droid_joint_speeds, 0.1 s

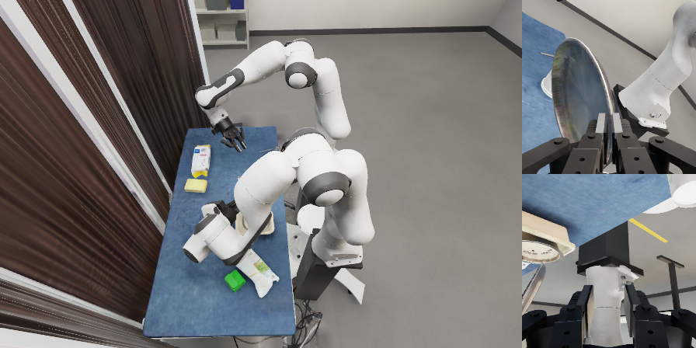R joints 17 20 -22 -111 35 79 -21, 428 -143 232, -62 54 -57, -65 -76 0, 24. L joints 16 16 -1 -128 -48 81 69, 383 150 232, -41 -88 -25, -77 19 61, 3. Camera 265 714 1116, 5 -62 -78, -100 -7 -1

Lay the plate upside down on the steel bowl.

[0.07, -0.46, -0.09, -0.74, -0.61, 0.85, -0.89, 0.72, 0.19, 0.25, 0.26, -0.23, -0.17, -0.10, -0.77, 1.00]
